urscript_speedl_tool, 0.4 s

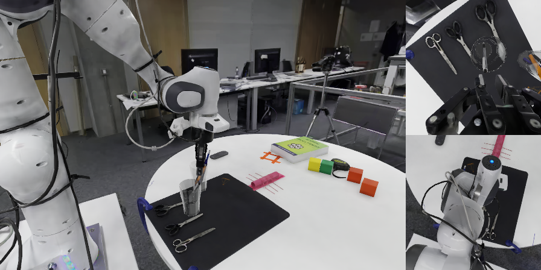R -25 399 683, -10 99 -1, 2 1 100, 24. Camera 579, -1 37 93, 100 3 0

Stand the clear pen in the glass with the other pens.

speedl(in_tool([0.000, 0.000, 0.000, -0.01, 0.01, 0.00]), a=5)
rq_move(185)
